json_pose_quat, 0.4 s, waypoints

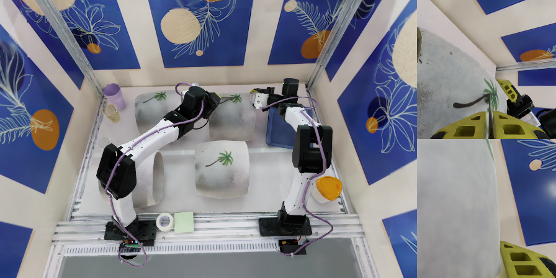R 535 -212 189, 60 73 -33, 60 -14 79, 12. L 451 -52 270, 74 -54 -39, 12 -47 87, 4. Camera -153 -22 988, 50 1 -86, -2 -100 -2
{"right": {"position": [0.535, -0.212, 0.189], "rotation": [0.030, 0.481, 0.657, 0.580], "gripper": 0.012}, "left": {"position": [0.451, -0.052, 0.270], "rotation": [0.445, 0.794, 0.257, 0.324], "gripper": 0.004}}

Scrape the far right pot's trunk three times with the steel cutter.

{"right": {"gripper": 0.008}, "left": {"position": [0.456, -0.054, 0.310], "rotation": [0.484, 0.766, 0.249, 0.342], "gripper": 0.000}}
